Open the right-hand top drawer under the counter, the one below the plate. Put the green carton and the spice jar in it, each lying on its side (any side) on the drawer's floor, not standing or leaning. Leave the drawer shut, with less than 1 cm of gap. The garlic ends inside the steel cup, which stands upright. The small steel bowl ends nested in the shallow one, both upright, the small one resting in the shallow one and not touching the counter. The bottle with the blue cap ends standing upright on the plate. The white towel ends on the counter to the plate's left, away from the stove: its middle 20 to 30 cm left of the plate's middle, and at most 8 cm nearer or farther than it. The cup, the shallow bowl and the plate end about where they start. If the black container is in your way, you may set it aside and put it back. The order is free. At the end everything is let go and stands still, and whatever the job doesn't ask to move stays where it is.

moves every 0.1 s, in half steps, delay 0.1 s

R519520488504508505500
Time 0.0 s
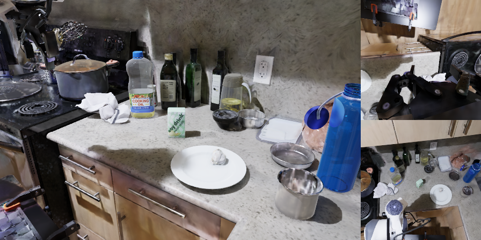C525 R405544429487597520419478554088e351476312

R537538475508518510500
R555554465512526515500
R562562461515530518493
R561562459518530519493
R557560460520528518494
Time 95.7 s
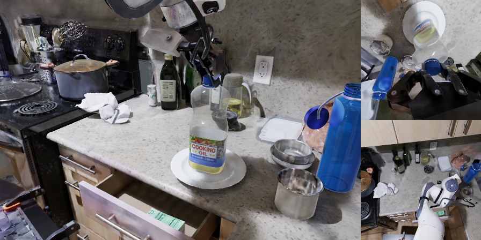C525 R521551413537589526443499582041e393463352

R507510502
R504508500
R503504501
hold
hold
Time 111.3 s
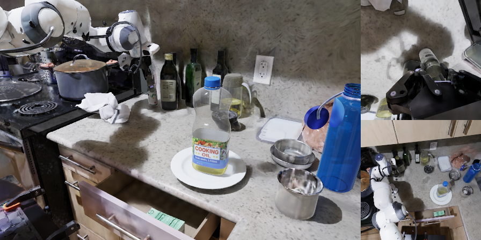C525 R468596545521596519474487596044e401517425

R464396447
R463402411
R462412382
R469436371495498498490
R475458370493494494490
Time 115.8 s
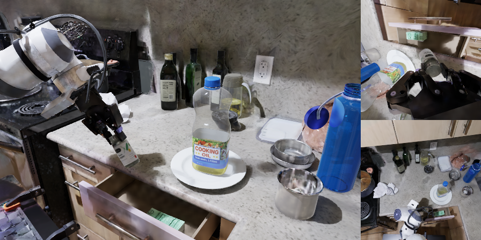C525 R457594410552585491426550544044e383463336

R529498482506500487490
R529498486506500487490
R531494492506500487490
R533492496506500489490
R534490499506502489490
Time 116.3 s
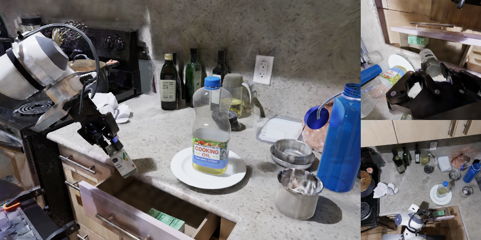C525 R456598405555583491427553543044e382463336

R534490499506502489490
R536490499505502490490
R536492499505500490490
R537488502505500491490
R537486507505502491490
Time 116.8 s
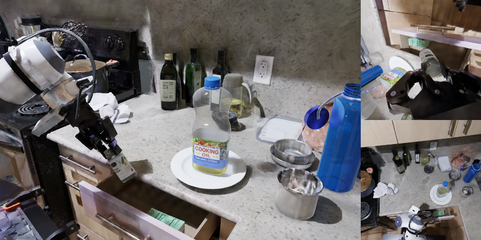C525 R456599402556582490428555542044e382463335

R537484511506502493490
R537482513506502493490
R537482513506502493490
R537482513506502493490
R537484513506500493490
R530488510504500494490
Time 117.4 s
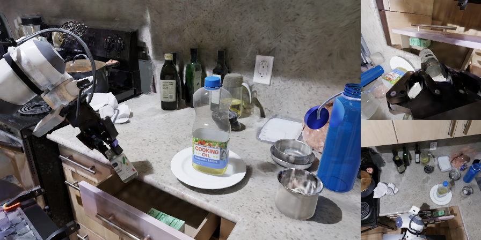C525 R458598403558581492429555544044e382463335

R518496508
R508502503
R501504504
R499504503
hold
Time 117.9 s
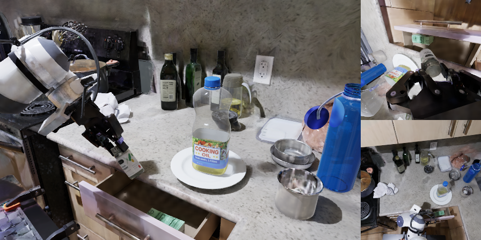C525 R461597403559581492430556545044e382463336

hold
hold
hold
hold
hold
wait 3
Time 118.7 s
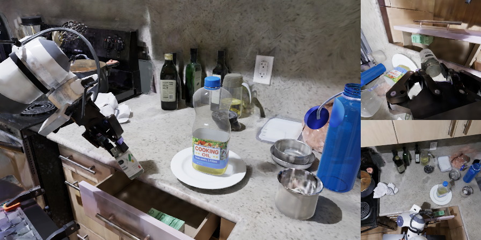C525 R460598404559581492430556544044e383463338

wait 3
R501524497
R501550497
R499578498
R501600497
R505612496
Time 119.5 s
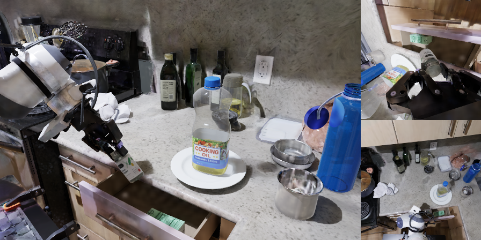C525 R460604404561579494431556545044e386463346

R506618500495502504490
R508592499495502504490
R510588498495502504490
R508582499
R506578500
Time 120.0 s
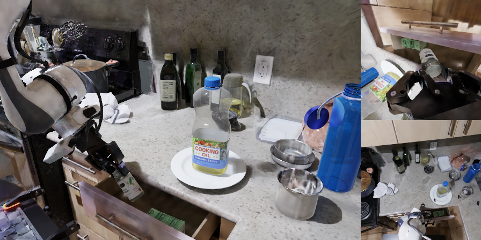C525 R460619404560579493431557545044e394465368

R504560499
R502554499
R501548497
R501544497
R500540496
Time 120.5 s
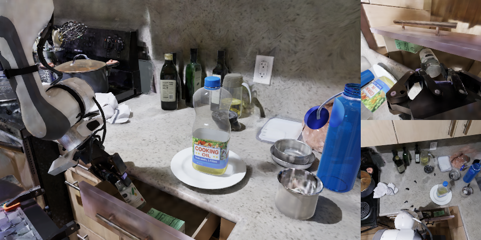C525 R460628404560579492431557545044e397470381

R500538494
R499534492
R499532492
R500530489
R500526489
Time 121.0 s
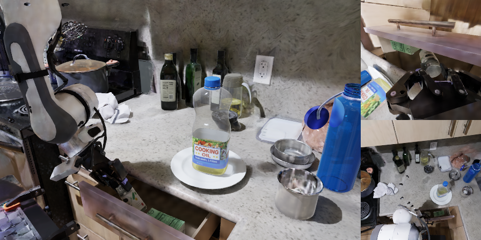C525 R460632405561579493431557544044e399473387

R499520487
R499516487
R499512487
R499508487
R499508487
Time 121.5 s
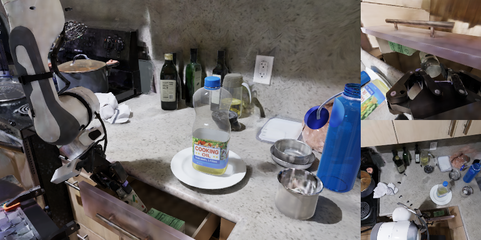C525 R460634405561579492431557544044e400475389

R499508487
R500506489
R500504494
hold
hold
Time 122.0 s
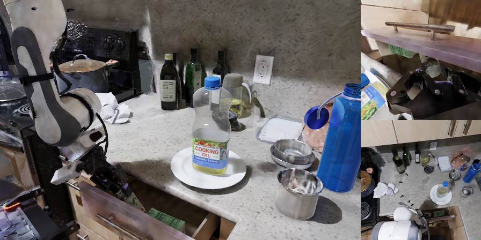C525 R460635403559580492430556545044e401475389

hold
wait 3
R500500500500498500517
R500500500500498500517
R500500500500500500517
R500500500500500500510
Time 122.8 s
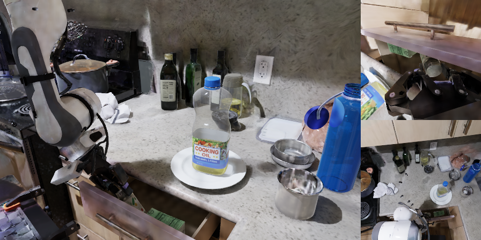C525 R460635404559580492430556544059e401475389

hold
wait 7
R487476505
R477452513
R470418516
R465386514501502502500
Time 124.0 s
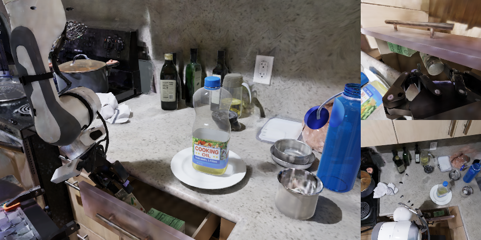C525 R460632406559580492430556544061e399472385

R468374495497504508500
R474374478494504513500
R478398455489506526488
R480424443485508534488
R482450432481510544482
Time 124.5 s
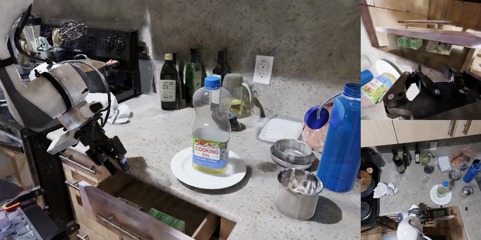C525 R459614406550585486426551545048e392464365

R484470427478512547491
R482480427477512552484
R484486431477510552491
R488486436478510554484
R490486442478510554491
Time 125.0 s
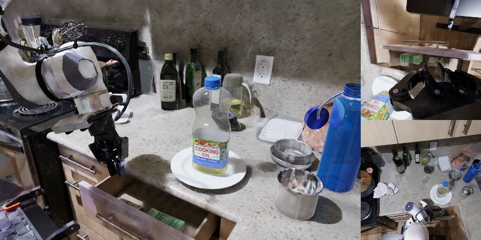C525 R459610393522593471418533546029e391463355

R490492448486508553487
R493500449492508550494
R494514446505508545495
R496524446515508544500
R497534443527510541500
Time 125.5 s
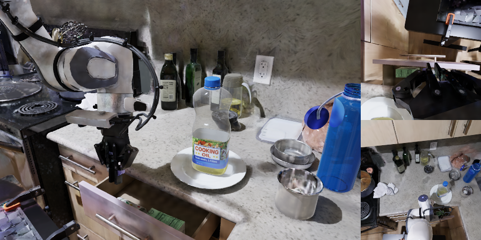C525 R459610384493595470415510551015e393463357

R499538442534510538500
R500528461527508526500
R501528465526506522500
R499528475527506519500
R499528477527506519500
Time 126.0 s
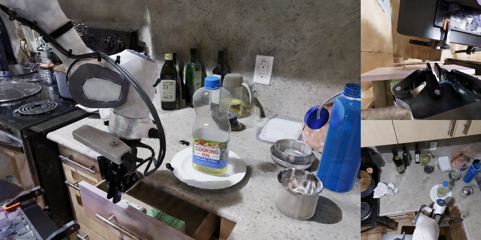C525 R459615375474596489419485556015e398465361

R499522481518504514500
R498518484516502513500
R494514491517502515500
R493512494517502515500
R493512494517502515500
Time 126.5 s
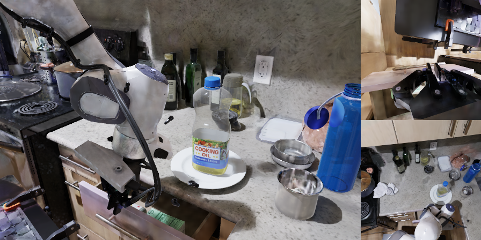C525 R460618370469595499421475556015e402467365

R494512496517502515500
R493512498517502515500
R494512502516502513500
R494508507513502510500
R492504514510500509500
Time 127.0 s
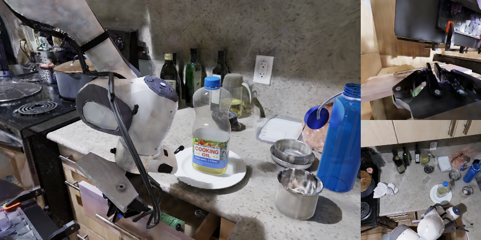C525 R461620366464593506424467556015e406469368

R492502518507500508500
R491500521507500506500
R491500521507500506500
R492500514506500504500
R497500508
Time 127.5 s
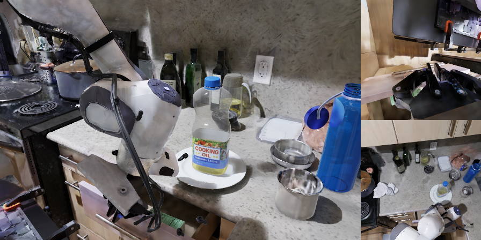C525 R460620368462592508424464555015e407469369

hold
hold
hold
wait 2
R497530497507500497500
R496560495514502497500
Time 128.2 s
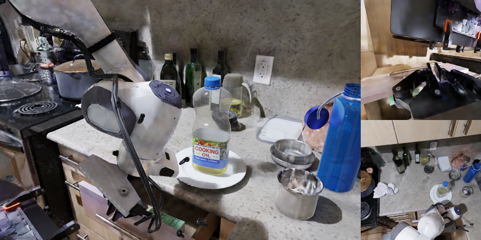C525 R460620369461592510425462554015e408470370

R495570487513500495500
R496588480514500492500
R500596483515498490500
R501580487512498491500
R512572497515498488500
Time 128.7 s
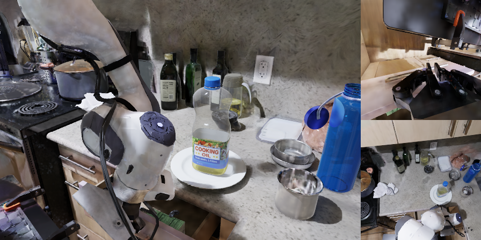C525 R458634369464590524425456549015e418477374

R523566510519498484500
R539552534526498479500
R548540546527498476500
R558524561531500475500
R569512578532500472500
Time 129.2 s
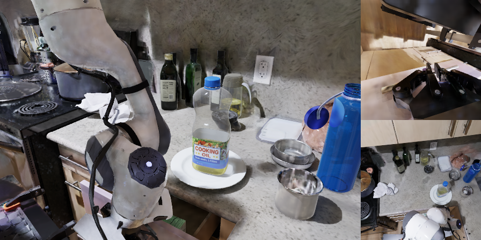C525 R461643374471588538421456542016e427483375

R560502565524500478500
R561498568522500480500
R561496573524500480500
R562498577525500482500
R562496577523500482500
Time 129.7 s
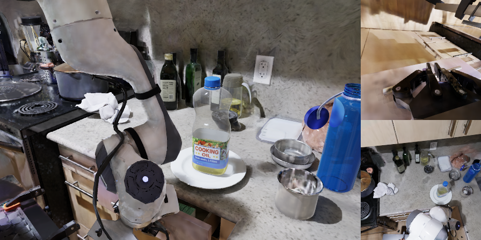C525 R471645388484582555415460534016e431487373

R550496556516500487500
R545496549511500489500
R539496540508500493500
R536496537508500493500
R528496528506500493500
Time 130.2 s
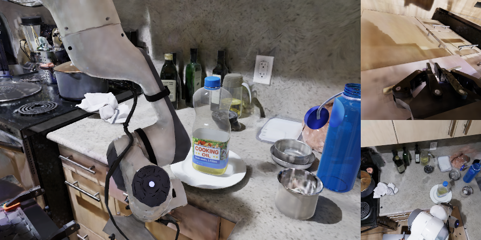C525 R477645398488578561413462531016e433489374

R527496526504502494500
R526496522
R523496521503500497500
R523494521
R523494521503500497500
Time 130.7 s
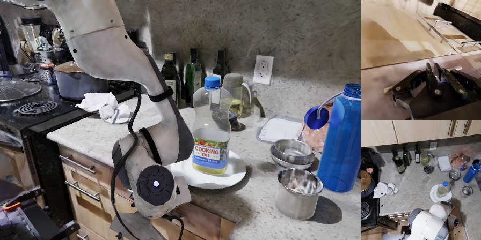C525 R480646401489577563412463530016e434491374

R524494523
R525492525504502494500
R525490525504502494500
R525490525
R522490524
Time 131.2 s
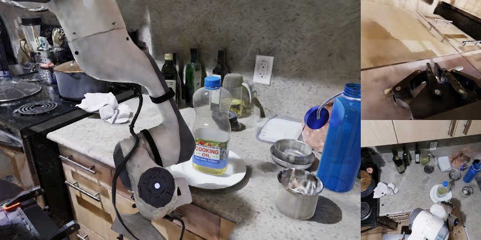C525 R480646402490576564412463530015e435491374

R522490524
R522490524
R522488524
R522488524
R522488524
R504474505497500497500
R485460484490502497500
R475454475488502498500
R456428464478504500500
R437406454471504503500
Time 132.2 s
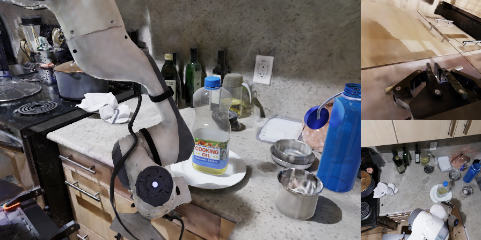C525 R480644400491578562412464532015e431487373

R421378458460504507506
R414358467454504509506
R412340483451506511509
R430376491464506506500
R432374497465508505500
